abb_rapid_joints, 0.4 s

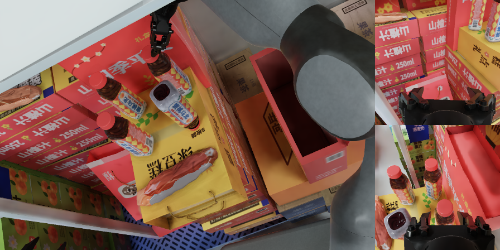R joints 72 73 -106 57 88 -29 -71, 606 8 228, 9 56 -82, 99 -16 0, 55. L joints 135 -48 -113 -122 -53 34 48, 298 455 39, 76 -30 -58, -38 -93 0, 89. Camera 76 -224 890, 42 26 -87, -20 -91 -36
T_ROB_R: MoveAbsJ [72.0,72.9,-106.2,56.5,88.2,-29.4,-71.4], vmax, fine, tool0;
T_ROB_R: g_MoveTo 55.4;
T_ROB_L: MoveAbsJ [135.0,-48.3,-113.0,-122.2,-52.6,33.9,48.3], vmax, fine, tool0;
T_ROB_L: g_MoveTo 89.4;

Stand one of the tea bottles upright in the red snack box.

T_ROB_R: MoveAbsJ [69.9,73.9,-105.4,57.2,89.3,-29.2,-68.1], vmax, fine, tool0;
T_ROB_R: g_MoveTo 56.0;
